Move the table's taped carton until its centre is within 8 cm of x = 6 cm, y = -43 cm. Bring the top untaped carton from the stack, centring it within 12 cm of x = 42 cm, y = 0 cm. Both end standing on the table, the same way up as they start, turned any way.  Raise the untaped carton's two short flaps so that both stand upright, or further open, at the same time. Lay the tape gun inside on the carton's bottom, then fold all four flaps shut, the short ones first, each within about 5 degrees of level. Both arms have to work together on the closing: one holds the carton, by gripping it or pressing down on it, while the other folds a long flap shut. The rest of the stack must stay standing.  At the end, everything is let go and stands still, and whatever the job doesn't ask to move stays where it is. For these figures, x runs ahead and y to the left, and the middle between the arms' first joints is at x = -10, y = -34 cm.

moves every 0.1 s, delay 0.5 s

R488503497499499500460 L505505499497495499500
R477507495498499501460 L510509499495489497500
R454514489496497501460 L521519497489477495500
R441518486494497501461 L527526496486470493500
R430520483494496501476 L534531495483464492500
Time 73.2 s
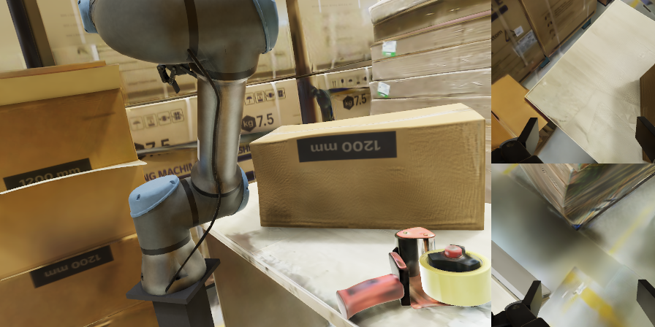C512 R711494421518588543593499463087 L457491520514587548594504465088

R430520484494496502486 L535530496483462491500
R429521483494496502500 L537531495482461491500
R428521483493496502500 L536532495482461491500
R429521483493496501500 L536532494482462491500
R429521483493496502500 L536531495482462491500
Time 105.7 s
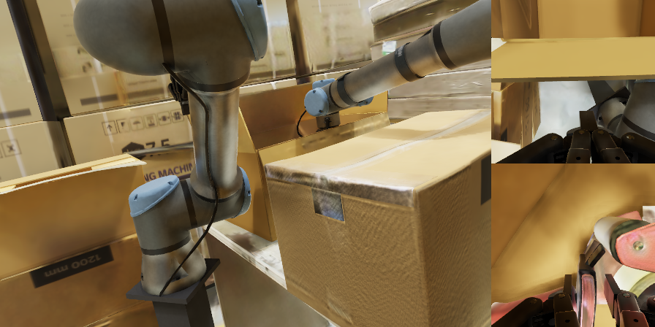C512 R561584519500600500405500530032 L456506480500600500555500417001

R500452500
R499437501
R500425502502500501500
R501425502504500502500
R504425503508500505500
R505425505512500507500
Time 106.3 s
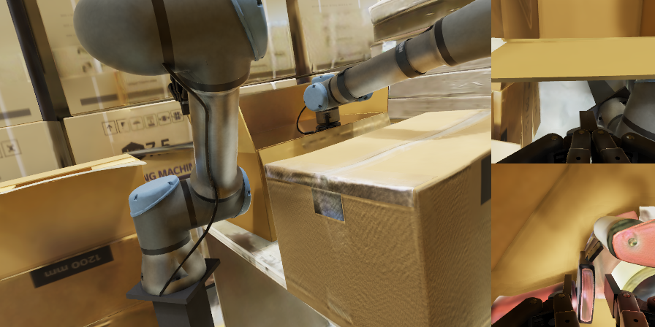C512 R562578519500600500405500530033 L456506480500600500555500417001

R512426507514502508500
R517428509514504508500
R530433511511509510467
R538437513510512511467
R550446515508516511468
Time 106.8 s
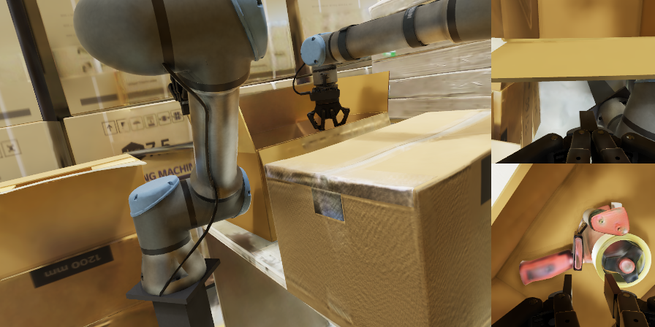C512 R562546520496600506405495530033 L456506480500600500555500417001

R554450516507517511483
R558455517505519512500
R558455517505519512500
R561462522504519511500
R563468526502519510500
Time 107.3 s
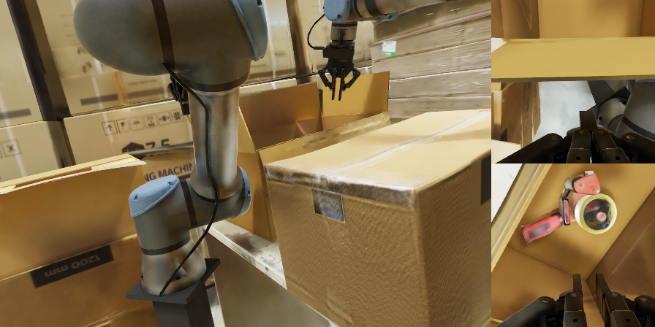C512 R573515524484595526411475538009 L456506480500600500555500417001

R563482532499517508500
R562493536496516507500
R550508532495512505500
R540514526496510504500
R522527515498505502500
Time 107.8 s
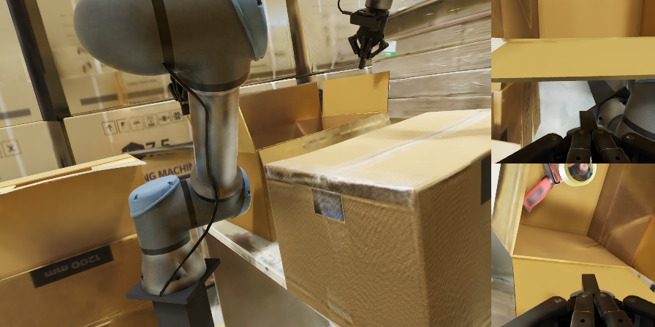C512 R600495532477589539431457558000 L456506480500600500555500417001

R513535509499503501500
R496534499498501499500 L509500505
R489524493 L517500511
R474510485496500498500 L529500519
R466504480495500497500 L534500523
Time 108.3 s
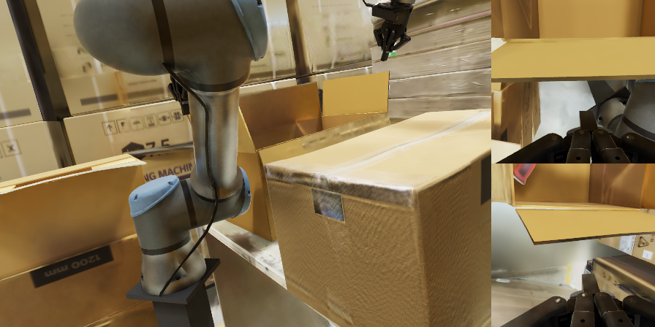C512 R623494545478589540449454573000 L456506480500600500555500417001

R458499477493500496500 L539502525
R459503477493500496500 L538503525
R457508475493500496500 L541510527
R454517472492500496500 L543515529
R455529472493500496500 L543527527
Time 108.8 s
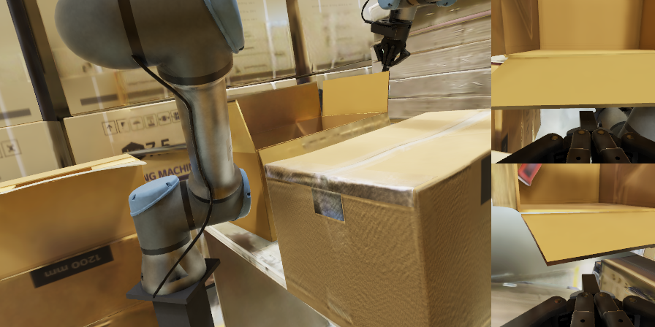C512 R619505543479591537450458575000 L463506484500600500555500417001

R459536474494500497500 L539533525
R467548479497500498500 L531543519
R474549483 L525548516
R485545490 L514544509
R491536494 L508537505
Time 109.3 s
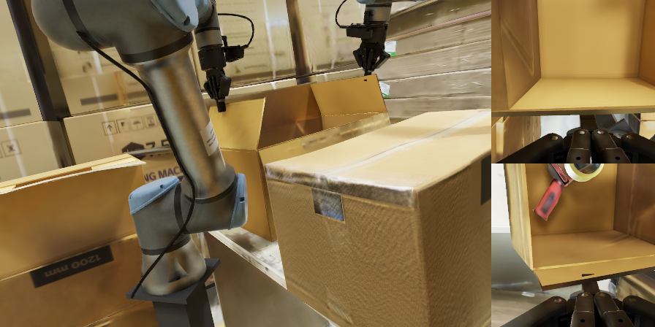C512 R599508532485595526447470579000 L482510496500600500555500417001

R497524499 L502525501
R499519499 L501519500
R500508501 L500509499
R501505500 L500504499
hold
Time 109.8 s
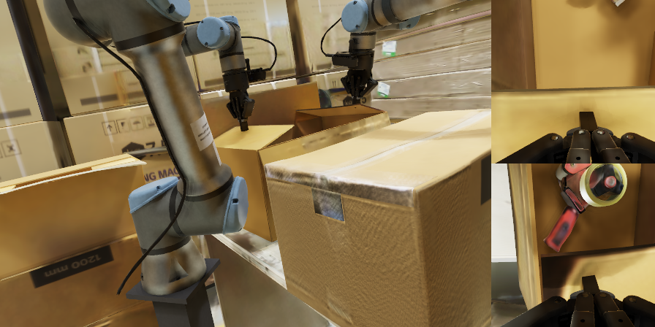C512 R586528523487597523447474581000 L494528504500600500555500417001

hold
hold
hold
R500490501 L500490502
R500480501 L501479505
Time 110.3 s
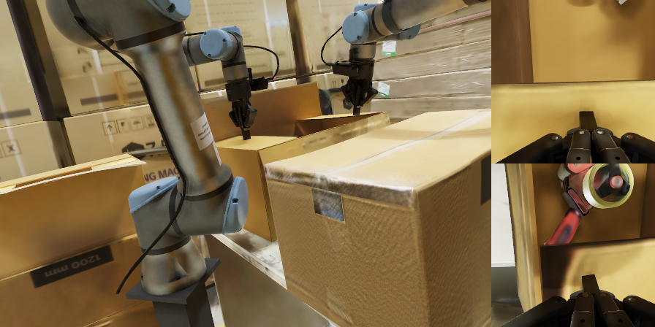C512 R586533523487597523447474580000 L494534505500600500555500417001

R498472497499500499540 L503456511
R496473493498500499540 L504442515
R487481480495500497540 L505431518
R480490470493500496535 L505431518
R470499454489500494523 L504435523
R466502447488500494510 L503440528500500499500
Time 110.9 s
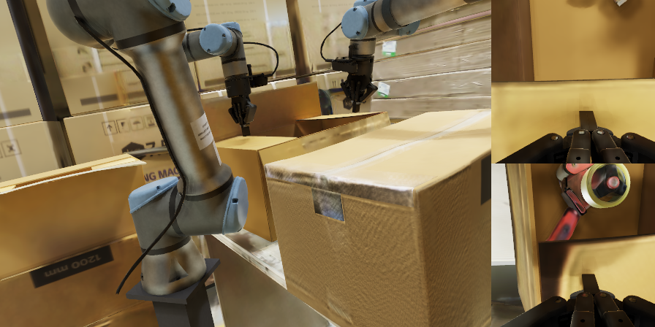C512 R586529523487597523447474581000 L494529505500600499555500417001

R467506450488500494500 L501454540498500498500
R473510459490500495500 L500464548497500498500
R483519474494500497500 L498480560496500497500
R488530483496500498500 L497489567496500497500
R495540493 L496497570495500496500
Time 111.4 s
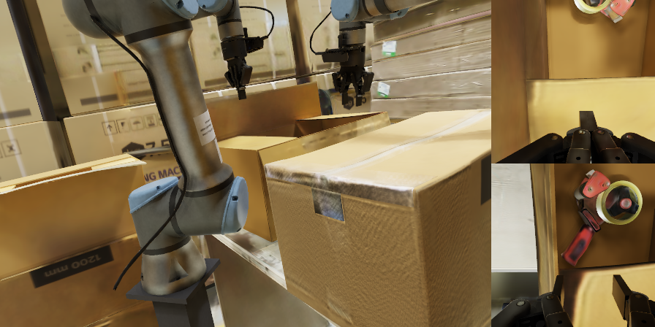C512 R578524511494599512446486583048 L496500514500600499555500417001

R497541497 L497498569495500497500
R499536499 L498506555496500497500
R499525499 L500513544497500498500
R499512500 L502527526
R499507499 L503536518
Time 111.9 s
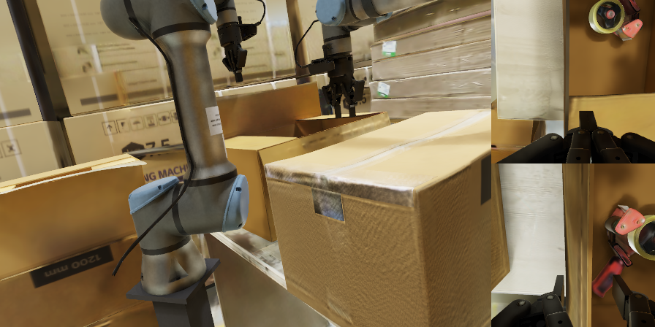C512 R569532496500600501445499584048 L496488538504600494555493417001

R499502500 L503537508
L504529504
L503514501
L501506500
hold
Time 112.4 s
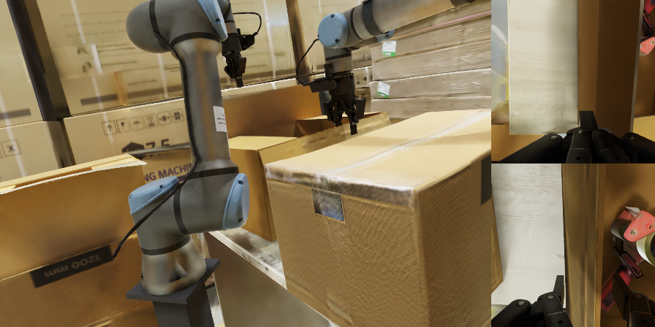C512 R569543496500600500445500584048 L496494559507599489555486417001

hold
hold
R500500500500500500460
R500501500500500500460
R500501500500500500460
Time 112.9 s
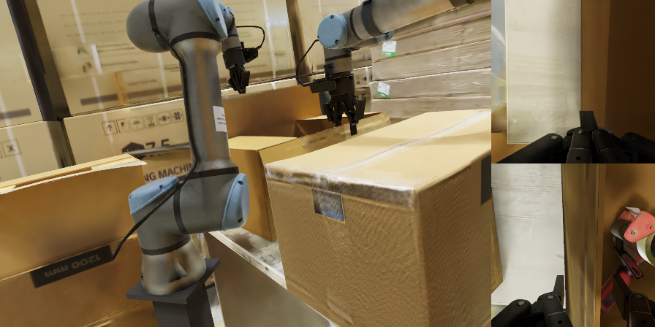C512 R568544496500600500445500584048 L497504561507599489555486417001

R500501500500500500468
R500501500500500500483
R500501499500500500488
R500501499500500500488
R500501499500500500488
L506500490
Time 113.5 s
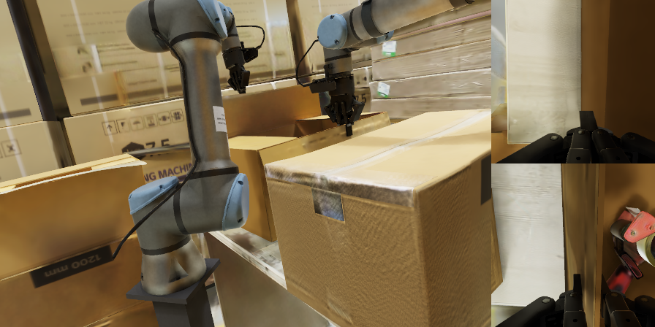C512 R568544496500600500445500584014 L497504561507599489555487417001

L513501481
L522502468
L525503464
L527509459501500501500
L528515458503500502500
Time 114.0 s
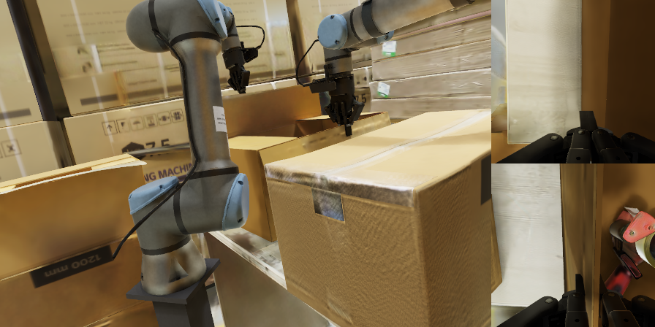C512 R568544496499600500445499584012 L497504560507599489555487417001

L528528457506500504500
L527535458508500505500
L524542463507500505500
L522542468506500504500
L516540477503500502500
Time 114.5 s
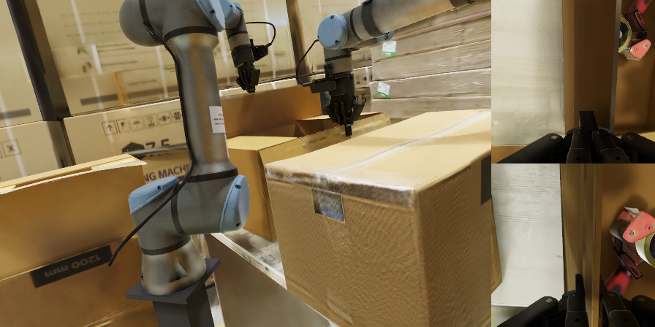C512 R568544496499600500445499584012 L507506546507599490555487417001

L512536482
L505527492
L503521496
L500510500
L500505500
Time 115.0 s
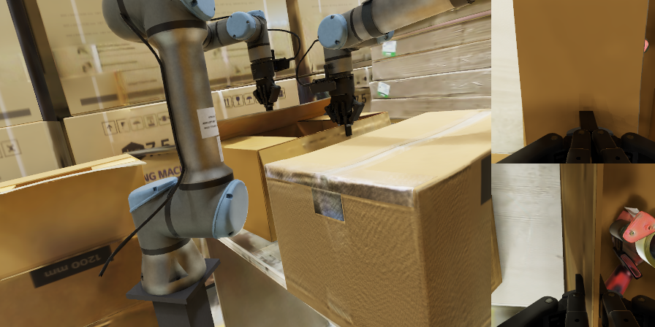C512 R568544496499600500445499584012 L518523529501600499555499417001

hold
hold
hold
L500502500
hold
